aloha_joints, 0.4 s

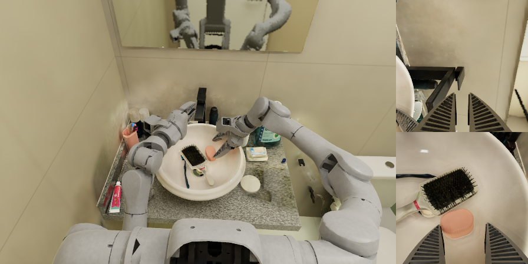R joints -24 -37 -67 -83 7 -28 62, 614 -26 99, 17 49 -86, 98 5 22, 75. L joints 90 -2 3 -135 -100 15 53, 619 75 327, 92 -35 -20, 19 -7 98, 21. Camera -140 16 981, 69 3 -72, 5 -100 0
[1.564, -0.040, 0.058, -2.357, -1.737, 0.258, 0.929, 0.18, -0.415, -0.648, -1.162, -1.449, 0.129, -0.483, 1.075, 0.62]

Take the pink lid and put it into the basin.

[1.563, -0.024, 0.065, -2.358, -1.743, 0.243, 0.926, 0.19, -0.422, -0.683, -1.143, -1.500, 0.149, -0.506, 1.078, 0.64]
